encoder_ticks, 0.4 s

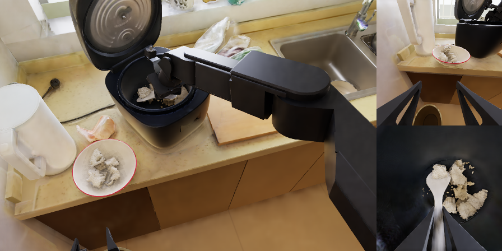R joints -79 2 98 -37 -103 -7 55, 650 10 147, 22 31 -92, 41 -89 -20, 16. L joints -28 1 10 119 4 -5 -15, 307 253 89, 97 7 -24, 7 -100 0, 70. Camera 113 71 773, 54 -15 -83, -27 -96 0
1146,2075,3158,1630,872,1965,2678,16,1725,2055,2161,3401,2094,1991,1878,70

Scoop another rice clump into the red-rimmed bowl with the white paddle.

1135,2069,3185,1589,914,1959,2641,0,1725,2055,2161,3401,2094,1991,1878,70
